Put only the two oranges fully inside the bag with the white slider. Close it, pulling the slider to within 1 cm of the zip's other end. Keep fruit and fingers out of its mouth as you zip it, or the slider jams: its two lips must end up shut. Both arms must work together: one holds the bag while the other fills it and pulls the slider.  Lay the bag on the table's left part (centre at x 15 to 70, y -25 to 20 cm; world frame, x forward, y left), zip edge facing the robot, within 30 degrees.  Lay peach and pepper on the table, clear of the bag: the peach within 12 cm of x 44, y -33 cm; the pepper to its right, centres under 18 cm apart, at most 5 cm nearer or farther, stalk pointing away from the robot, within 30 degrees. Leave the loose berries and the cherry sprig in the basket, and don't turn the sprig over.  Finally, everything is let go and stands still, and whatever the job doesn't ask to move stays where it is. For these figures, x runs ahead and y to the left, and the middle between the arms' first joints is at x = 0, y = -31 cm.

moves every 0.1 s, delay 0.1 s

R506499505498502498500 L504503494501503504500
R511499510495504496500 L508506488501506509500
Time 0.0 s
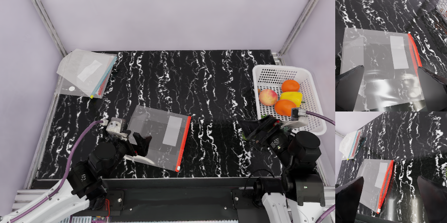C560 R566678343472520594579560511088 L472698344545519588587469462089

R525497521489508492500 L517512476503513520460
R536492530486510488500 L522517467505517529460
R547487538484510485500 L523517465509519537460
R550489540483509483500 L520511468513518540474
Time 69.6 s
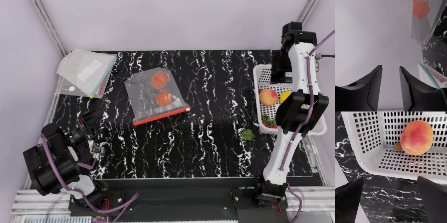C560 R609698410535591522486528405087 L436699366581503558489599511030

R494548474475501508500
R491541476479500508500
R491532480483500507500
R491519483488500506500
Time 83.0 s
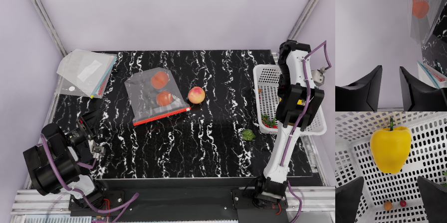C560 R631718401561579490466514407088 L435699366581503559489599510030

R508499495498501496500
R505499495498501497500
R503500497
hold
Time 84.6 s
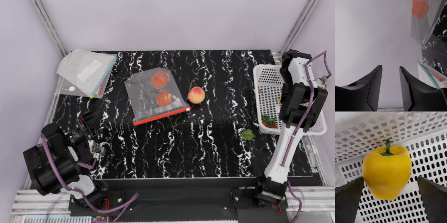C560 R640728395563576482463509408088 L435699366581503559489599510030

R518507507506497499500
R513500509506497499500
R510497509505497499500
R505494508504497500500
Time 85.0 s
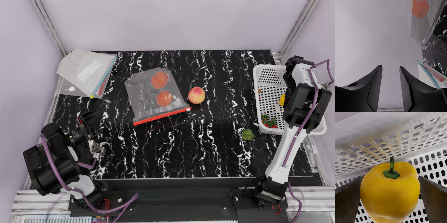C560 R645734394563576483463510408088 L435699366581503559489599510030

R502493507504497500500
R500493506503497500500
R500492505502498500500
R500490506503498500500
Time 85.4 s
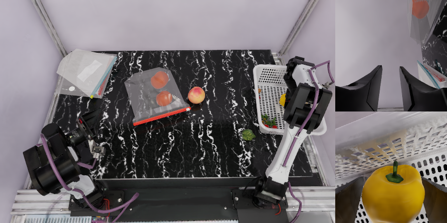C560 R646735395564575484464511407088 L435699366581503559489599510030

R500489505503498500500
R500489505503498500500
R500490505503499500500
R499491504
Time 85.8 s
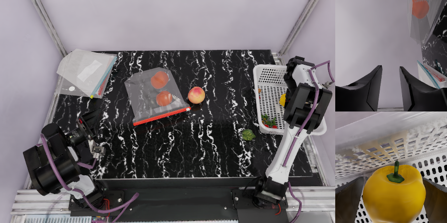C560 R646735395564575485465511407088 L435699366581503559489599510030

R499493504
R499495503
R499497503
R499499502
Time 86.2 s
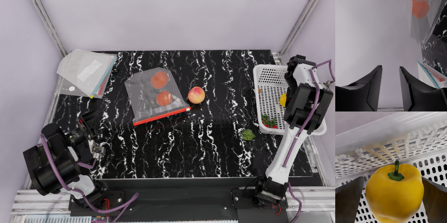C560 R646733396564575486465513407088 L435699366581503559489599510030

R499499502
hold
hold
hold
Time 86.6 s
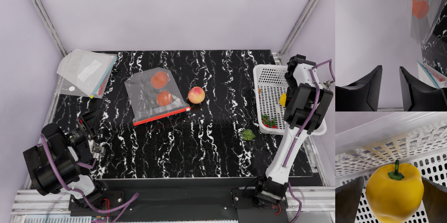C560 R646733396564576487465513407088 L435699366581503559489599510030

hold
hold
hold
R500500500500500500460
R500501500500500500460
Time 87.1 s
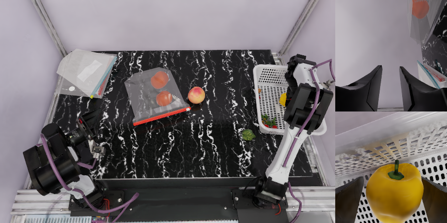C560 R646733396564576487465513407082 L435699366581503559489599510030

R500501500500500500470
R500501499499500500475
R499496499499500500476
R499490499499500500476
R496473499
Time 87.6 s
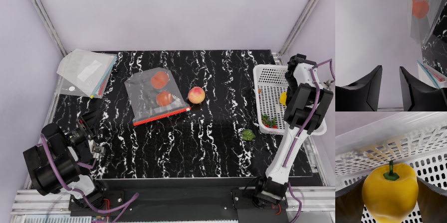C560 R646732397564576488465514407072 L435699366581503559489599510030

R493458498
R487439496501496501490
R482427494503493502490
R469423493506482503490
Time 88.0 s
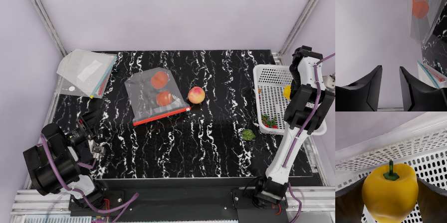C560 R646719398565576490466517408072 L435699366581503559489599510030

R460423498509472504490
R444441504508461504490
R434460512507455503490
R427485520504450502490
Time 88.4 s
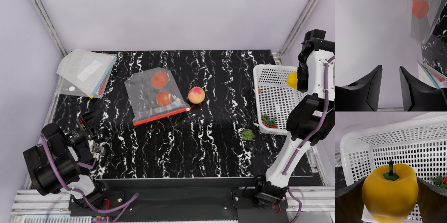C560 R635692395563577514487528405072 L435699366581503559489599510030

R423501527502447500490
R423509530502446498490
R424509530504447496490
R425508531506447494490
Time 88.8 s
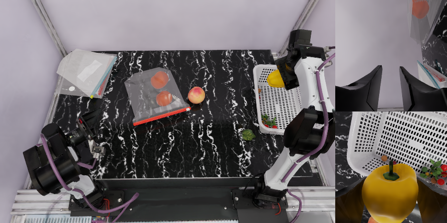C560 R612690398547577543533530410072 L435699366581503559489599510030

R425507531507447493490
R426512531508447491490
R426518531508447491490
R428530531507447490490
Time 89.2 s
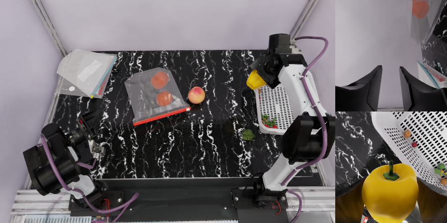C560 R590692402524574563573529438072 L435699366581503559489599510030

R430536532507447489490
R437550533507449488490
R443565532505451488490
R456576527500460490490
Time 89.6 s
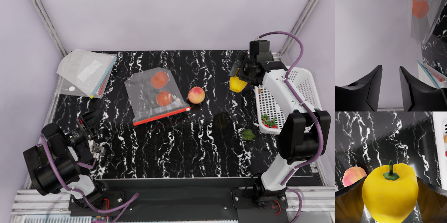C560 R571701408497570571595523481072 L435699366581503559489599510030

R467577522498468492490
R479567517497478496490
R486561511496486498490
R490551508498491499490
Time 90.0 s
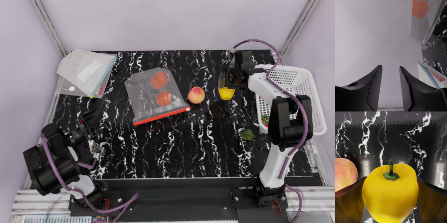C560 R564721412484575564599515507072 L435699366581503559489599510030

R492545506499494500490
R492537504500496501490
R492530504501496501490
R493524504501497501490
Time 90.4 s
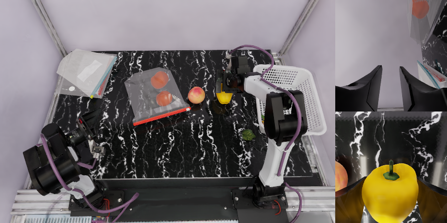C560 R563730412483577561598514510072 L435699366581503559489599510030

R493520503501497501490
R493519502500497501490
R493519501500497501490
R493520500499497501517
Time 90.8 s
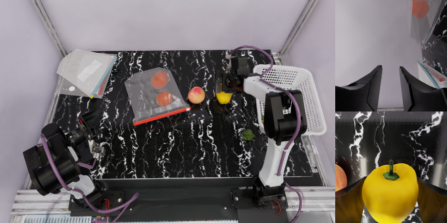C560 R563731413482576562598514510072 L435699366581503559489599510030

R493520500499497501517
R494518499499497501516
R496512499
R498498497
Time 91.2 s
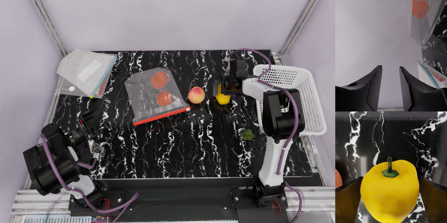C560 R563736413481577561598515511088 L435699366581503559489599510030

R499488496
R501474491503500501500
R503460486504500501500
R503440483509500501500
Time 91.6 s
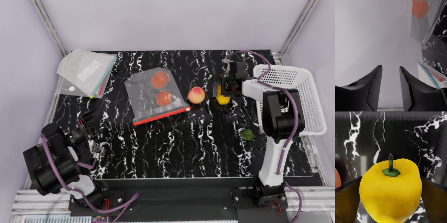C560 R562736412480577561598515513088 L435699366581503559489599510030

R502424484513500502500
R501419480516500502500
R502422477516500502500
R502441478512500501500
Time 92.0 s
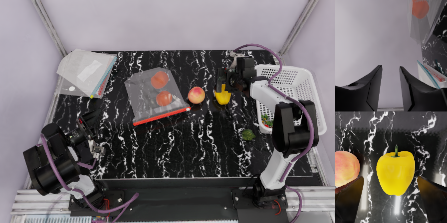C560 R563716408478567571598515515088 L435699366581503559489599510030

R501457482508500501500
R501477488503500500500
R501492490
R502498491
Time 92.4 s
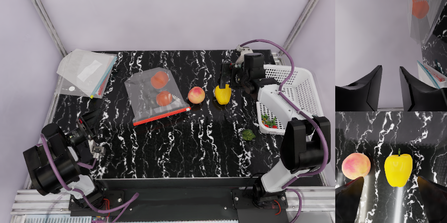C560 R562702406477558578597515517088 L435699366581503559489599510030

R502498492
R501497492
R501496493
R501495494
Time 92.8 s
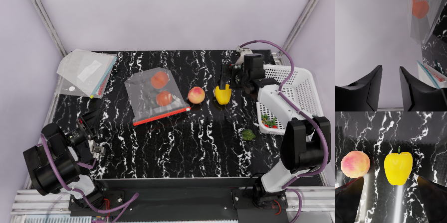C560 R563703404477560577597515517088 L435699366581503559489599510030

R501494496
R501496498
hold
hold
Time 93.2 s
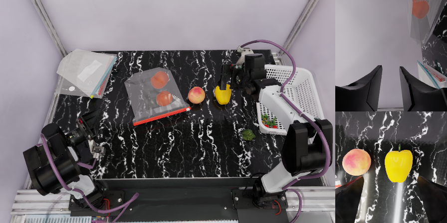C560 R563702403477560577597515517088 L435699366581503559489599510030

hold
hold
hold
hold
